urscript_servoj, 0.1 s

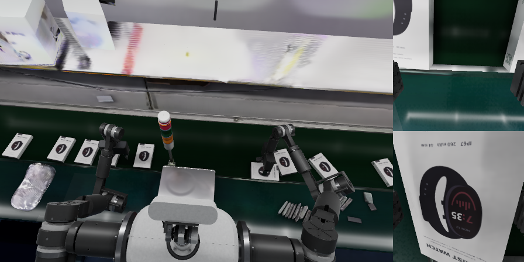R joints -44 57 48 -73 56 110 -65, 502 -405 46, -25 1 -97, 97 -2 -25, 80. L joints -111 -91 101 -109 -4 129 -16, 483 436 93, -1 0 -100, 4 -100 0, 80. Camera -94 -28 1303, 55 2 -84, 7 -100 2
servoj([-0.7607, 1.0012, 0.8440, -1.2808, 0.9781, 1.9150, -1.1391]) # right
rq_move(0) # right
servoj([-1.9298, -1.5832, 1.7695, -1.8954, -0.0703, 2.2590, -0.2739]) # left
rq_move(0) # left

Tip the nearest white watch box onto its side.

servoj([-0.7650, 0.9799, 0.8455, -1.3384, 0.9927, 1.9242, -1.1153]) # right
